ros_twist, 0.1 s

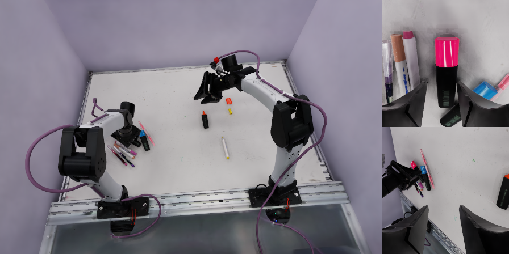R 401 -36 167, 25 72 -64, 7 -67 -73, 45. L 291 292 17, 17 29 -94, 83 -56 -3, 43. Camera -137 27 889, 48 -2 -87, -7 -100 -2

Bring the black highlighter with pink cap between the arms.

right_twist: {linear: {x: 0.000, y: 0.000, z: 0.000}, angular: {x: 0.00, y: 0.00, z: 0.00}}
right_gripper: {position: 0.046}
left_twist: {linear: {x: 0.004, y: 0.002, z: -0.001}, angular: {x: 0.00, y: 0.00, z: 0.00}}
left_gripper: {position: 0.044}
